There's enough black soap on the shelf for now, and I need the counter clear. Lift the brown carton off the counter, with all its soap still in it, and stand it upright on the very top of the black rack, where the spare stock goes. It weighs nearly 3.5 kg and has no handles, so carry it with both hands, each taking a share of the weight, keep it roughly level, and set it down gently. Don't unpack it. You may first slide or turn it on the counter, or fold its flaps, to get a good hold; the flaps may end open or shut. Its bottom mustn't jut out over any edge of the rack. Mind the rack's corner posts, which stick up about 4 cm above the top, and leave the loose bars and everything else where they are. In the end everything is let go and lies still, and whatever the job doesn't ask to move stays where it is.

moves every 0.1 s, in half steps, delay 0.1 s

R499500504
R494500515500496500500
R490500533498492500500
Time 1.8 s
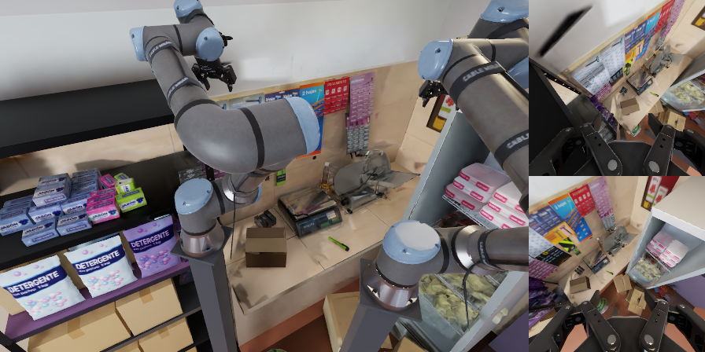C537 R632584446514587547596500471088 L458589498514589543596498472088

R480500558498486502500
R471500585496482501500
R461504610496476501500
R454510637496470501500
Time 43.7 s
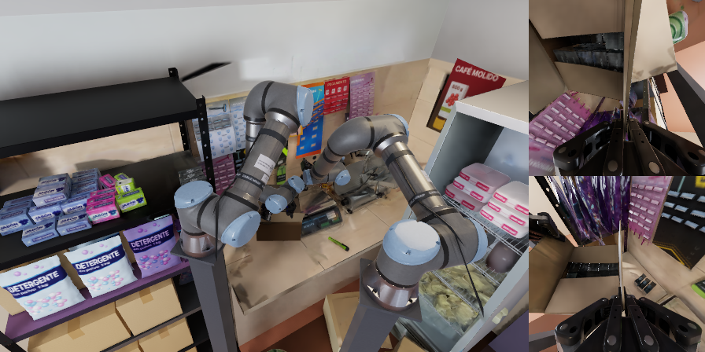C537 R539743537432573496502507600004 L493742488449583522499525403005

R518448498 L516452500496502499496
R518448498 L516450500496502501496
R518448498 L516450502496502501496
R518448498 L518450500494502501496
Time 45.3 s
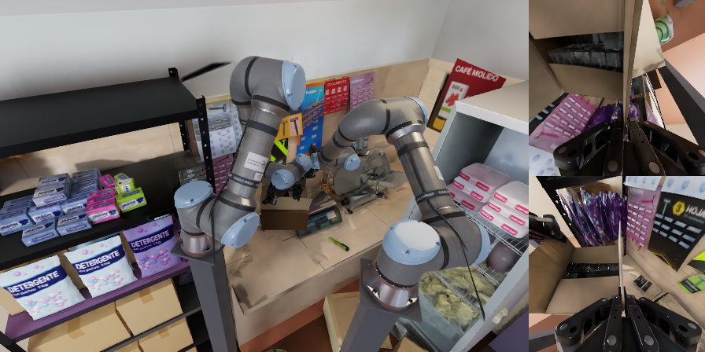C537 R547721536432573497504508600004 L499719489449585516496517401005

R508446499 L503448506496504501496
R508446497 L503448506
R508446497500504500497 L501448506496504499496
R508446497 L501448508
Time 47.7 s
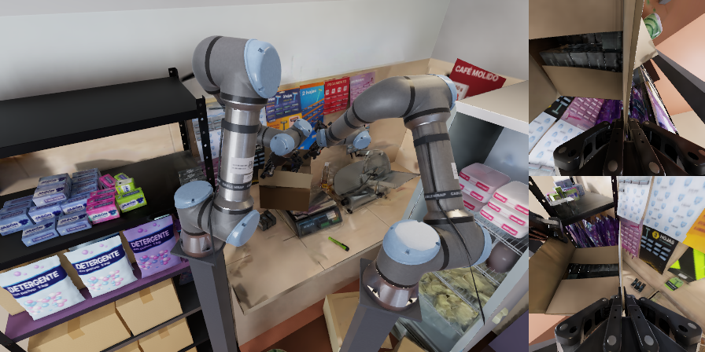C537 R549686535432573504515509598004 L496685494450585515485509402005

R497450496500506500497 L489450511500506500496
R496450497500506500497 L489448511500506500496
R494450497500506500497 L488448513500506500496
R494448497500506500497 L486448512500506502496
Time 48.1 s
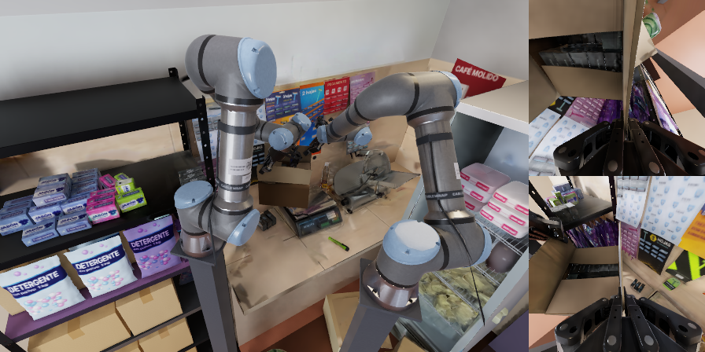C537 R549681535432573505518510598004 L495679495451586516482508402005

R494450497500506500497 L486450512498506502496
R495450495500506500497 L486450512498506502496
R495450495502506500497 L486450512498506500496
R493450495502506500497 L486450512500506500496
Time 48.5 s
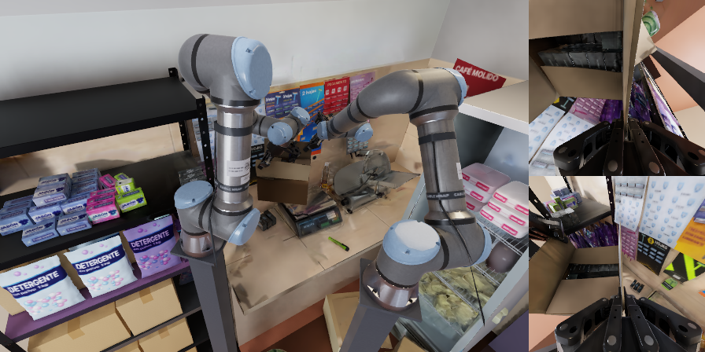C537 R548674535432573507521510597004 L493673496451585516479507402005

R492450497502506500497 L486450512500506500496
R492450497502506500497 L484450512500506500496
R492450497500506500497 L484450512500506500496
R492450497500506500497 L484450512500506500496
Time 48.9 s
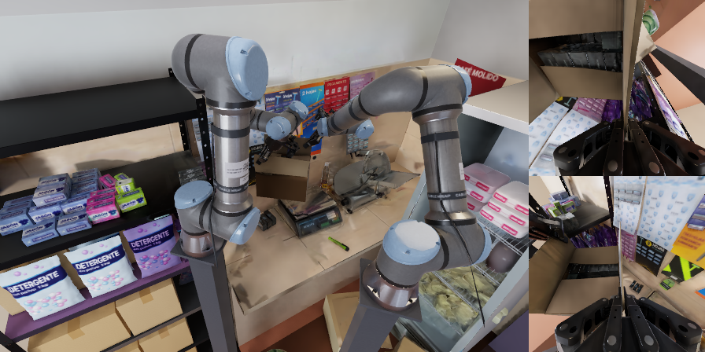C537 R547669534432573509523509597004 L491667497451586517477506403005

R492450497500506500497 L484450512500506500496
R492450497500506500497 L484450514500506500496
R492450497500506500497 L484450514500506500496
R491450495502508500497 L484450514500506502496
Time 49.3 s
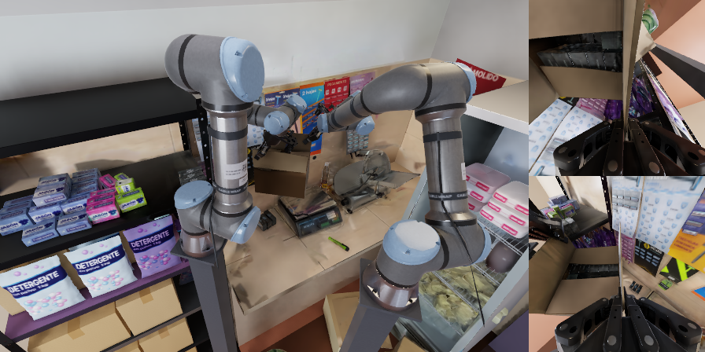C537 R546663534433573511526510596004 L490662499452586518474506404005

R491452495502508500497 L482450514500508502496
R491452495502508500497 L482450514500508502496
R490450497502506500497 L482450514500508500496
R490450497500506500497 L482450514500506500496
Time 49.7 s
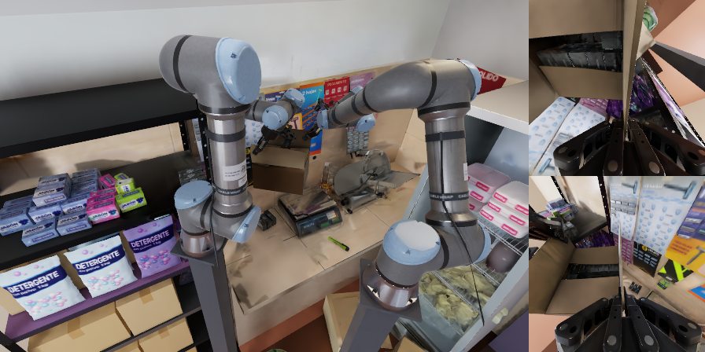C537 R545658533433573513529509595004 L488656500452585519471505404005

R490450497500506500497 L482450514500506500496
R490452497500506500497 L482450514500506500496
R488452496500506500497 L482450514500506500496
R488450496502506500497 L482450514500506500496
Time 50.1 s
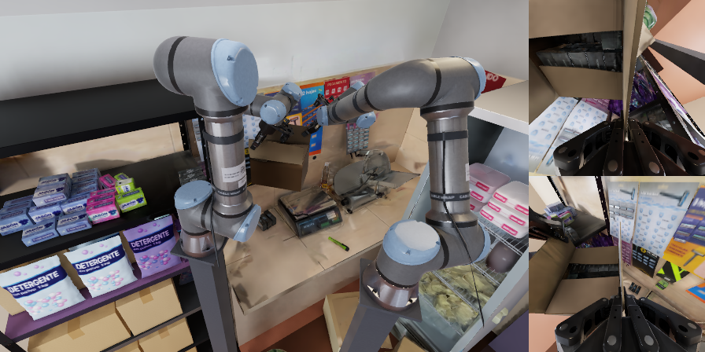C537 R544653533433573514531510595004 L486652501452586520469505405005

R488450496502508500497 L482452514500506500496
R488450496502508500497 L482452514500508500496
R488452496502508500497 L482452514500508500496
R488452496502508500497 L482452514500508500496
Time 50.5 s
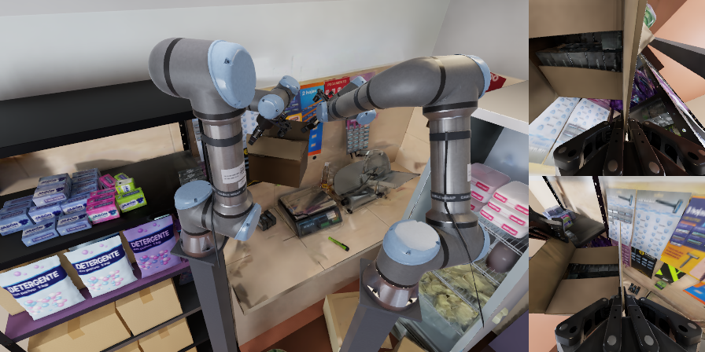C537 R543647533434573517534509593004 L483646503453586521466504406005

R488452496502506500497 L482452514500506500496
R488452496502506500497 L482452514500506500496
R486452496500506500497 L482452514500506500496
R486452496500506500497 L480450514500506500496
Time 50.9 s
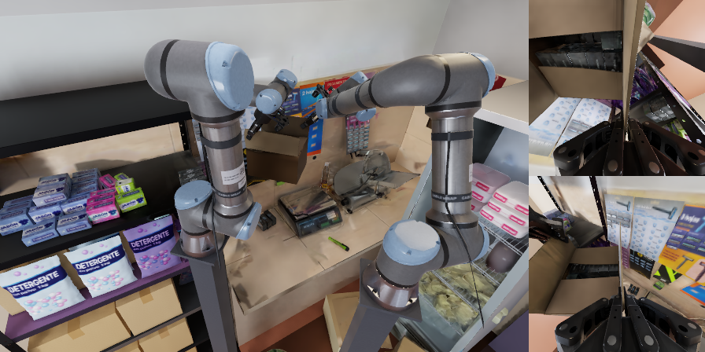C537 R542642533434573519537509593004 L482641504453586522463504407005

R486452496500508500497 L480450514500508500496
R486450496502508500497 L480450514500508500496
R486450496502508500497 L480450514500508500496
R486450496502508500497 L480452514500508500496
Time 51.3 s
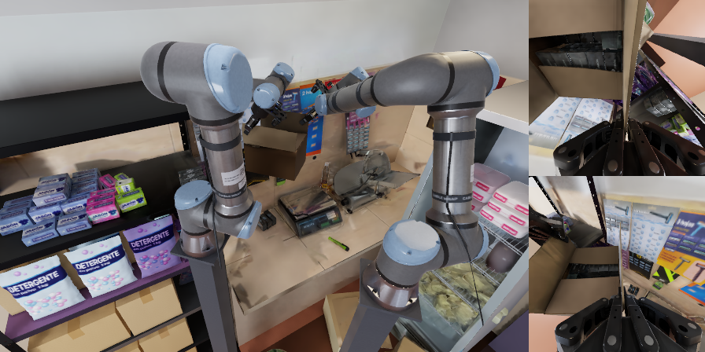C537 R540637532435573521539509591004 L479636506454586523461504408005

R486450496502506500497 L480452514500506500496
R486452496502506500497 L480452514500506500496
R486450496502506500497 L480452515500506500496
R484450496502508500497 L480452515500506500496
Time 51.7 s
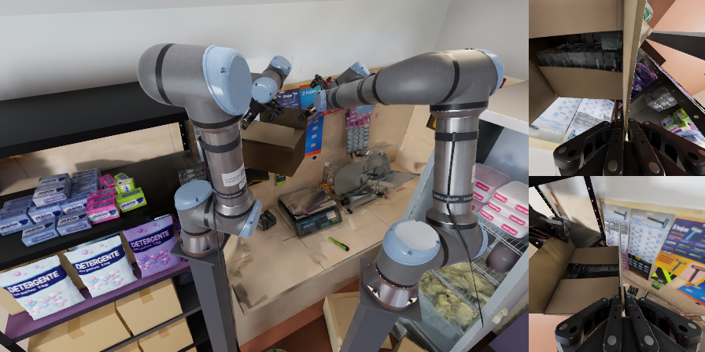C537 R538631532436573523542509590004 L477630507455586524458503409005

R484450498502508500497 L480452515502508500496
R484450498500508500497 L480452515502508500496
R484450498500508500497 L480452515502508500496
R484450496500508500497 L480452514500508500496
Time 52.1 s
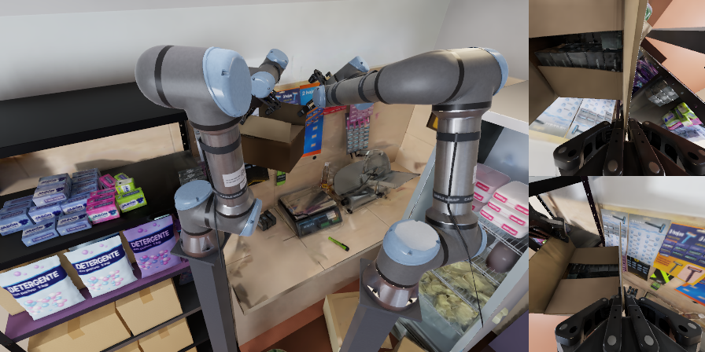C537 R537626531437573525545509589004 L474625509455586526455503411005

R484452496502508500497 L480452514500508500496
R484452496502508500497 L480452514500508500496
R484452496502508500497 L480452515500508500496
R484450496502506500497 L478452515502506498496
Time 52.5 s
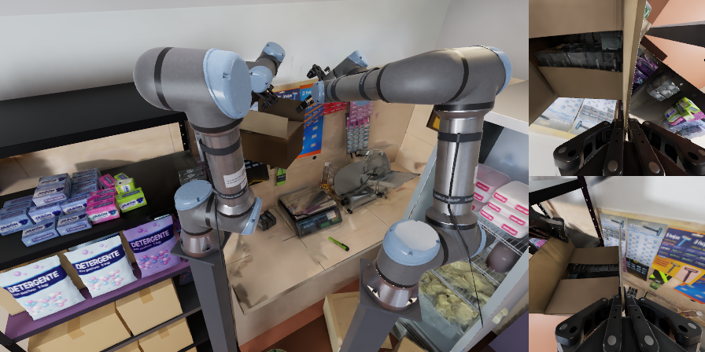C537 R535622531437573527548509587004 L472620510456586527452503412005

R482450496502506500497 L478452515502506498496
R482450496502506500497 L478452515502506498496
R482450496502508500497 L478450515502508500496
R482450496502508500497 L478450515500508500496
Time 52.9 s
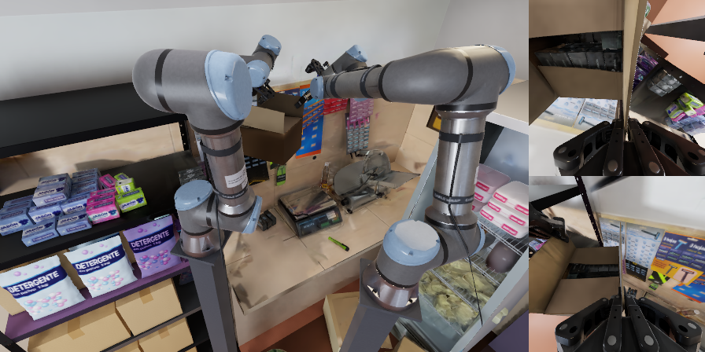C537 R533617530438573529550509586004 L470615512457586528450503414005

R482452496502508500497 L478452515500508500496
R482452496502508500497 L478452513500508500496
R482452498502508500497 L478452513502508500496
R482450498502508500497 L478452513502508500496
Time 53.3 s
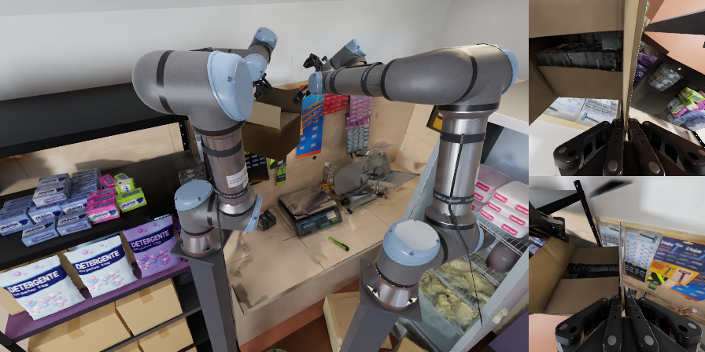C537 R531611530439573531553509584004 L467610514458586529447503415005

R482450498502508500497 L478452513502508500496
R482450496502508500497 L480452515502508500496
R482450496500508500497 L478452515500506500496
R482450496500508500497 L478452515500506500496
